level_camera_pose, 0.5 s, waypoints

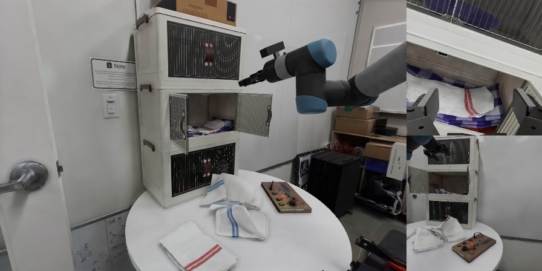R 174 -31 796, -51 22 83, 77 -33 55, 66. Camera 538, 0 23 97, 100 -1 0
R544492449449522583577467555066

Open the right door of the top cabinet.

R517465464442500581581500558056
